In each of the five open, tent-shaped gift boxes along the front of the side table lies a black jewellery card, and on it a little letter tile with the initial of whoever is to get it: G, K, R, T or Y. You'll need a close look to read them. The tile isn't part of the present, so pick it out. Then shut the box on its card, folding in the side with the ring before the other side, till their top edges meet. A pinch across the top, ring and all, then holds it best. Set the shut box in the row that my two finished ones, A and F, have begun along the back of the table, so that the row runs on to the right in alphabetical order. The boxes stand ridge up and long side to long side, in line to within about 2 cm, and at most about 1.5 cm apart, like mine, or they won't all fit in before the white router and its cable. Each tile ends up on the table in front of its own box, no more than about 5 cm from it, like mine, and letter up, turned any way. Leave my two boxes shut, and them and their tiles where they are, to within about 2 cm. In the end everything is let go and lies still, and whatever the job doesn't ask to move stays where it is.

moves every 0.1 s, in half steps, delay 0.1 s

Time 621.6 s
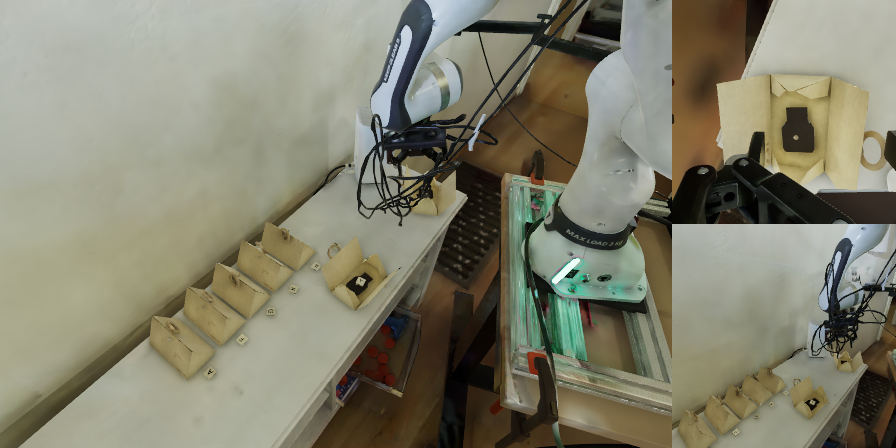C548 R557662438523597495405524520088e565505375

R501504502
R501504502
R500504503
R500504503
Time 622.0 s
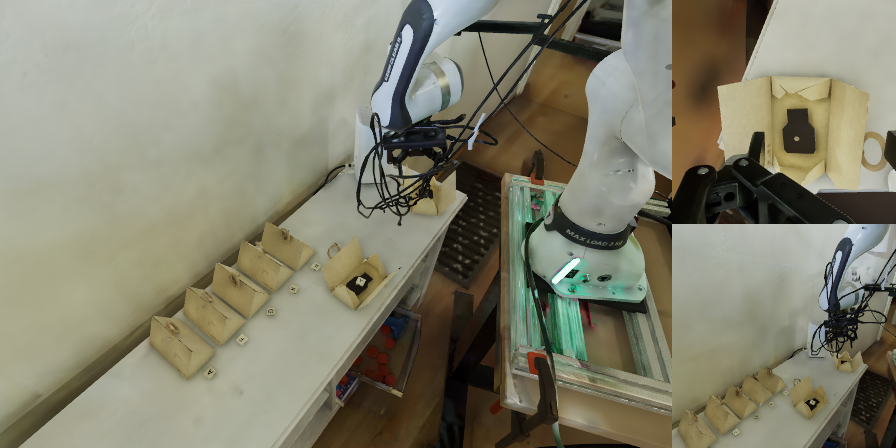C548 R557662437523597494405524521088e565505375

R500504503
R501504504
R501504504
R502504506
R501502504
R499502506
R498500504
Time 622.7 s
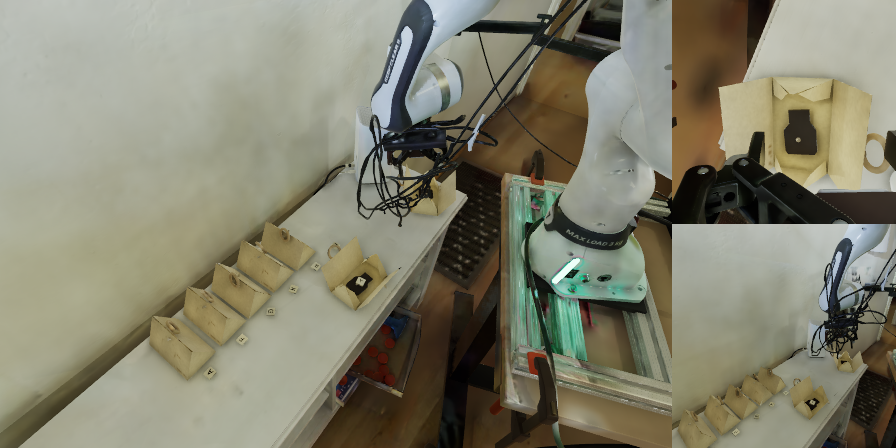C548 R557662437524597494405525521088e565505375

R498500504
hold
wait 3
R499516496
R498532491
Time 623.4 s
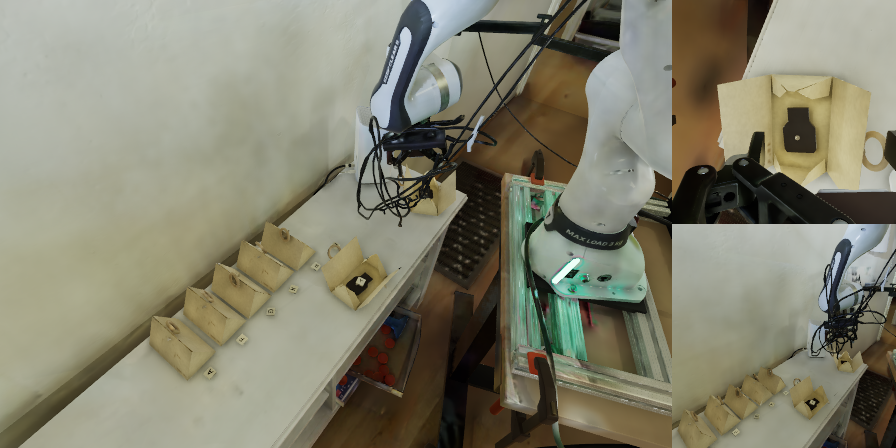C548 R557662438524597495405525521088e564506376

R499548488
R498556491
R502566496
R504570502
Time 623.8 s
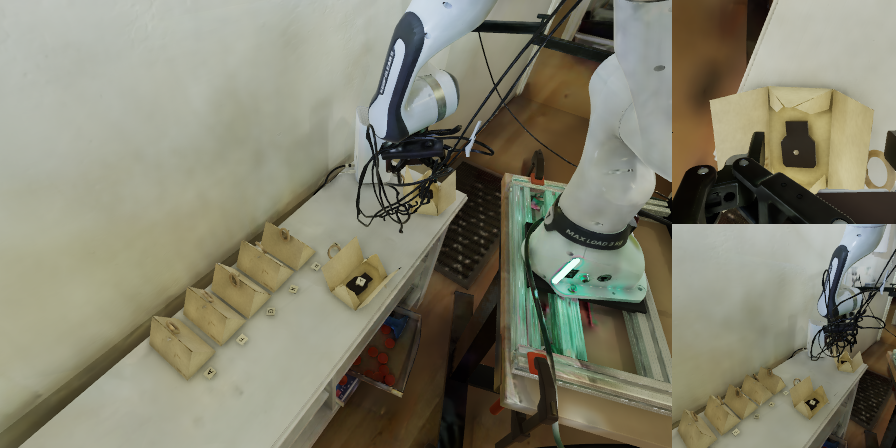C548 R557668435525597494406525521088e561509377

R502556506
R506538508
R506520508
R509506506
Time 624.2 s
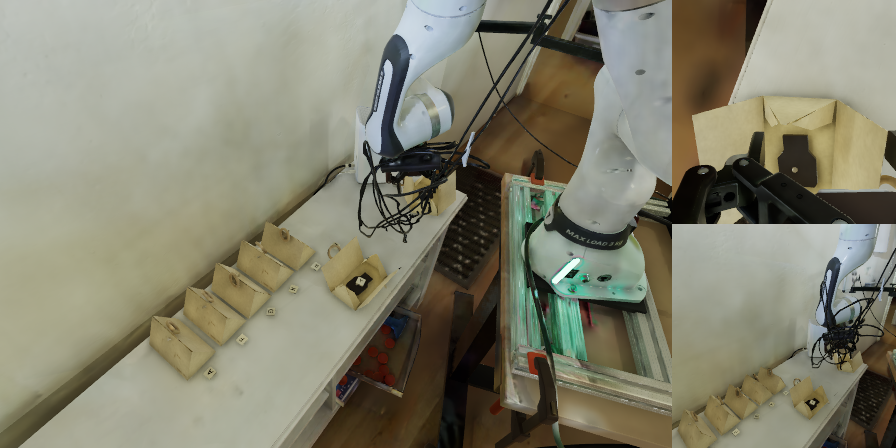C548 R558676435526596494406526521088e556514380

R512496503
R520488500501498504500
R529480495
R532478493502498506500
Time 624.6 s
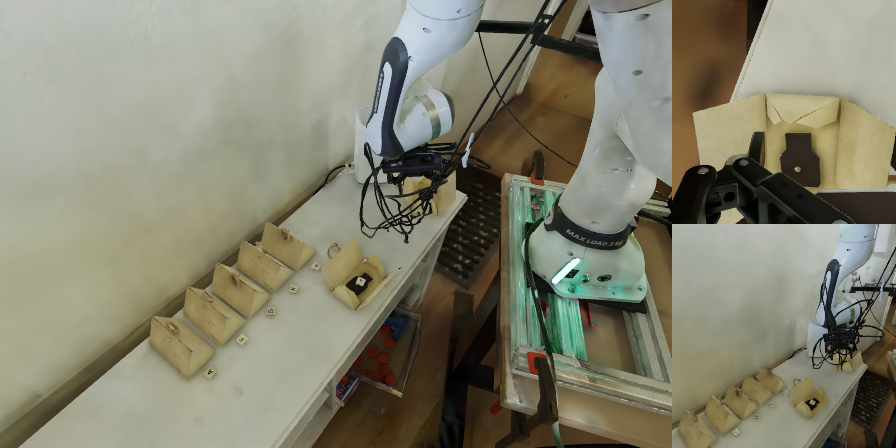C548 R559676435526596494406527521088e556515381

R531478491500498507500
R527476490500498507500
R523478490500498507500
R514480492500498507500
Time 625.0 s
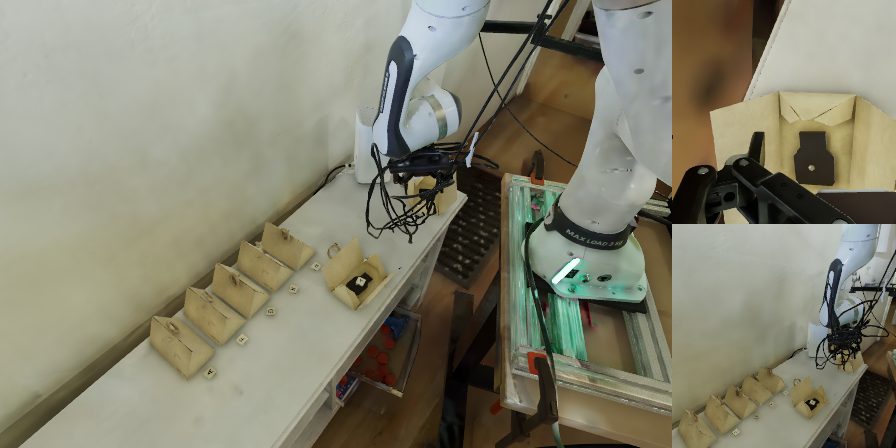C548 R563676435526596495406527521088e557514381

R510482493500498507500
R506484495500498507500
R505484496500500507500
R505484496500500507500
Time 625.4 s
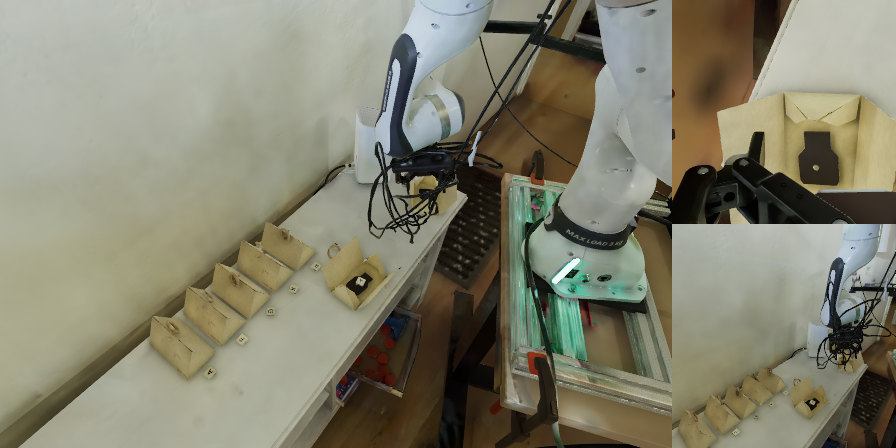C548 R564675434526597495406526521088e558513381

R505486496
R503490498
R500494497
hold
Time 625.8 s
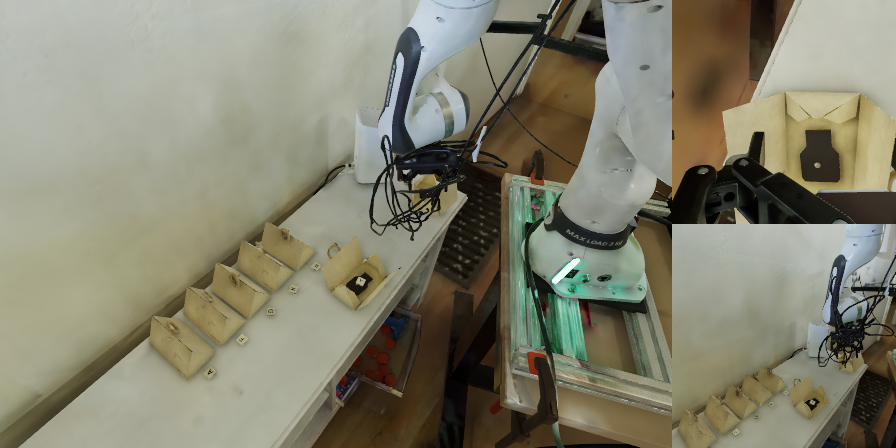C548 R565673434523597495405523521088e559511381

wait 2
R501504502
R501504502
R501504502
R501504502
R501504502
R501504502
R501504502
R513504500502496499500
R524504499500492500500
